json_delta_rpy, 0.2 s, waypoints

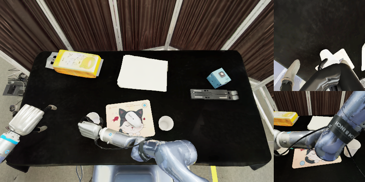R 366 216 89, 52 10 -85, -18 98 1, 68, tips -20 83 130, -34 137 142, -31 77 86, -48 80 77, -59 83 58. L 352 377 195, 13 -35 -93, 87 -42 27, 81, tips 11 81 130, 26 152 141, 27 84 83, 38 88 64, 54 84 56. Camera 223 -20 854, 37 2 -93, 2 -100 -1

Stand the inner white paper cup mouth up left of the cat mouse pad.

{"right": {"position": {"x": -1.0, "y": -0.8, "z": -8.6}, "rotation": {"roll": -0.3, "pitch": -0.1, "yaw": -0.2}, "grip": 0.66, "thumb": {"thumb_x": 0.0, "thumb_y": -0.2, "thumb_z": 0.1}, "index": {"index_x": 0.0, "index_y": 0.2, "index_z": 0.0}}, "left": {"position": {"x": -0.4, "y": -0.2, "z": 0.5}, "rotation": {"roll": 0.5, "pitch": -0.1, "yaw": -0.6}, "grip": 0.86, "thumb": {"thumb_x": -0.2, "thumb_y": 1.0, "thumb_z": -0.7}, "index": {"index_x": 0.2, "index_y": -1.4, "index_z": 0.2}}}
